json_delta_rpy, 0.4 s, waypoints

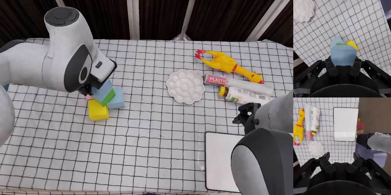R 335 -245 314, 1 1 -100, -100 0 -1, 85. L 523 187 187, 0 -1 -100, -88 48 0, 64. Camera 225 0 831, 38 1 -93, 7 -100 2

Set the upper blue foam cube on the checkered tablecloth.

{"left": {"position": {"x": -47.5, "y": 50.5, "z": 22.3}, "grip": 0.29}}
